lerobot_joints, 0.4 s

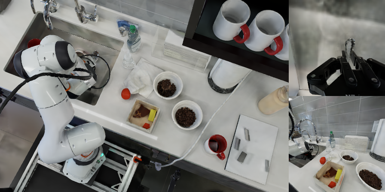R joints 44 47 -15 -137 -29 194 50, 396 241 -132, 16 2 -99, -20 98 -1, 16. Camera -8 -307 1401, 27 12 -96, 41 -91 0
{"j1.pos": 43.8, "j2.pos": 47.1, "j3.pos": -15.1, "j4.pos": -136.9, "j5.pos": -28.8, "j6.pos": 193.7, "j7.pos": 50.3, "grip.pos": 19}

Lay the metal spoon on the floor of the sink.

{"j1.pos": 44.6, "j2.pos": 52.0, "j3.pos": -15.5, "j4.pos": -135.1, "j5.pos": -26.8, "j6.pos": 197.1, "j7.pos": 51.1, "grip.pos": 0}
